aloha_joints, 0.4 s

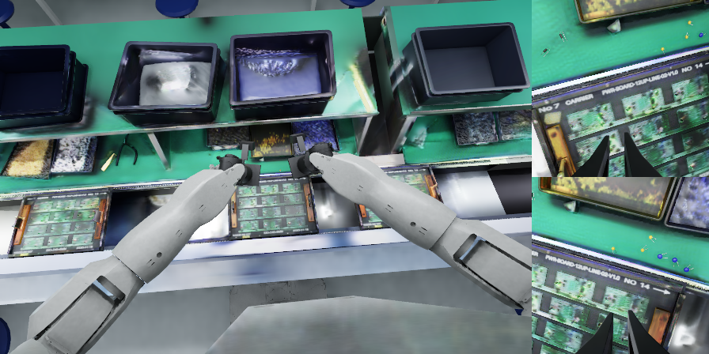R joints -19 -29 51 84 -76 -47 -33, 527 -80 116, 27 22 -94, 24 -96 -16, 12. L joints 17 30 -51 -87 75 47 -33, 513 73 121, 27 -25 -93, -26 -95 17, 12. Torso joints -43. Base. Head -6 68. Camera 166 53 946, 38 -3 -92, -9 -100 0
[0.302, 0.528, -0.884, -1.510, 1.315, 0.822, -0.576, 0.13, -0.327, -0.514, 0.886, 1.463, -1.322, -0.820, -0.580, 0.13, -0.043, 0.000, 0.000, 0.000, -0.099, 1.185]

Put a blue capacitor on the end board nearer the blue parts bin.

[0.512, 0.599, -1.181, -1.364, 1.468, 0.725, -0.537, 0.15, -0.535, -0.580, 1.187, 1.305, -1.488, -0.721, -0.545, 0.14, -0.044, 0.000, 0.000, 0.000, -0.099, 1.185]
